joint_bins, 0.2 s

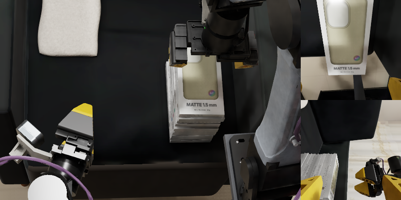R joints 125 189 134 53 57 -90, -253 389 220, 37 93 -1, -1 2 100, 66. L joints 96 111 47 -27 0 10, -30 477 243, 1 -2 -100, 100 -7 1, 92. Camera -276 10 1229, 13 37 -92, 99 -9 10

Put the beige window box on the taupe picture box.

done
